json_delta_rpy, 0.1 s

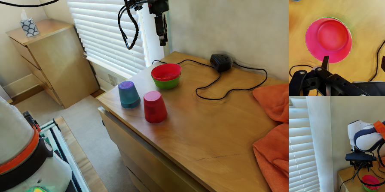R 560 162 136, -13 -21 -97, 69 69 -24, 89. Camera 117 -385 434, 39 69 -61, 79 -59 -17

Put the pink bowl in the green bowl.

{"arm": {"position": {"x": 0.2, "y": -0.4, "z": -0.2}, "rotation": {"roll": 0.0, "pitch": 0.0, "yaw": 0.1}}}
